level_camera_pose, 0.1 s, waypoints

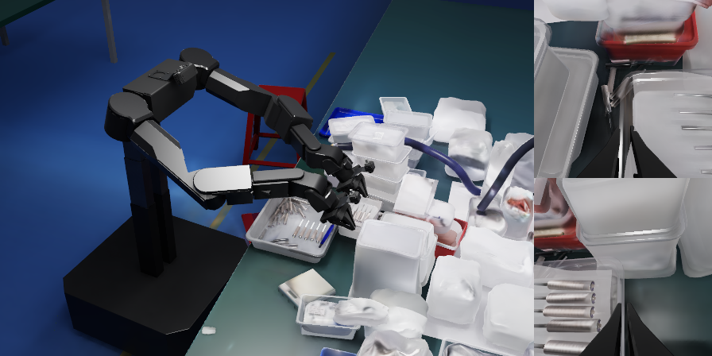R 254 1159 1438, 67 73 -15, -39 17 -90, 5. L 312 1163 1590, 64 74 -20, -38 8 -92, 9. Base. Camera 1248, 0 56 83, 100 0 0
R563790610567573485461517410005 L578791648564574480462508408009 B500500500

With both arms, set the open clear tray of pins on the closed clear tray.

R564783609567572485461517410000 L578784647565573480462508408000
